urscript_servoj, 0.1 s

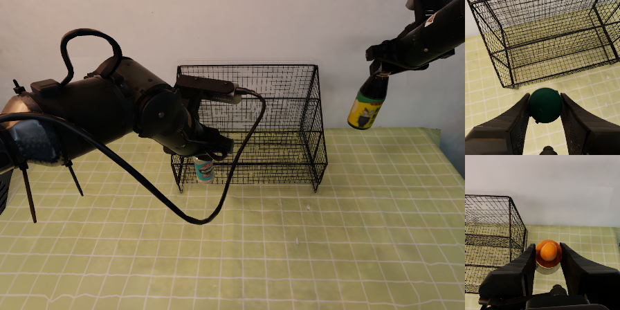R joints 1 99 -99 0 52 0, 482 -262 296, 65 5 -76, 6 -100 -1, 30. L joints -37 87 -71 12 48 -26, 336 99 218, 50 -13 -85, -27 -96 -1, 34. Camera 9 32 546, 69 2 -73, 0 -100 -2
servoj([0.0133, 1.7285, -1.7301, -0.0019, 0.9029, 0.0025]) # right
rq_move(179) # right
servoj([-0.6529, 1.5221, -1.2478, 0.2124, 0.8365, -0.4614]) # left
rq_move(167) # left

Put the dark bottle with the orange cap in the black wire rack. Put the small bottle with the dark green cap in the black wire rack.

servoj([0.0654, 1.6943, -1.8008, -0.0110, 0.9805, 0.0127]) # right
rq_move(205) # right
servoj([-0.6326, 1.5188, -1.3077, 0.1828, 0.8997, -0.4079]) # left
rq_move(194) # left
